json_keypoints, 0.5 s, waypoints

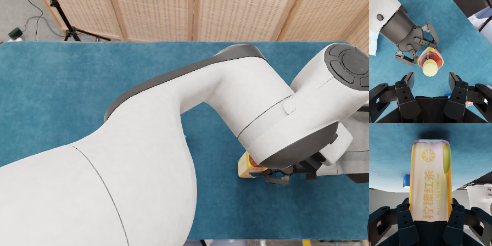R 355 -168 108, -9 90 -42, -100 -9 0, 49. L 355 -164 270, 0 0 -100, -79 61 0, 56. Camera 157 4 855, 36 5 -93, 13 -99 0
{"right": {"points": [365.5, -276.7, 158.5, 389.7, -165.1, 107.9, 320.5, -171.7, 108.1]}, "left": {"points": [354.0, -163.9, 389.8, 324.3, -140.7, 269.6, 384.9, -187.1, 269.9]}}

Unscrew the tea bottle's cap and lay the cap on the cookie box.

{"right": {"points": [365.5, -277.0, 145.4, 370.2, -167.2, 94.8, 340.1, -170.1, 94.8]}, "left": {"points": [355.9, -165.5, 344.1, 326.4, -142.6, 223.8, 386.7, -188.9, 224.3]}}
